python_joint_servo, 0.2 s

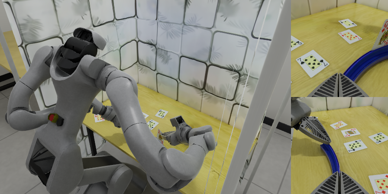R joints -119 -58 40 -124 29 -1 57, 260 -207 114, 23 75 -62, 96 -29 0, 1. L joints 111 -2 18 -147 40 27 -40, 268 -25 57, 58 -54 -61, -68 -73 0, 0. Camera -457 -679 945, 63 53 -56, 64 -77 0
right.servo_j([-2.076, -1.009, 0.704, -2.163, 0.503, -0.020, 0.991])
right.gripper.move(0.001)
left.servo_j([1.941, -0.043, 0.315, -2.562, 0.702, 0.473, -0.699])
left.gripper.move(0.000)

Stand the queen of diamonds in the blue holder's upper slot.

right.servo_j([-2.072, -1.012, 0.700, -2.164, 0.504, -0.025, 0.990])
right.gripper.move(0.000)
left.servo_j([1.943, -0.042, 0.315, -2.561, 0.705, 0.472, -0.699])
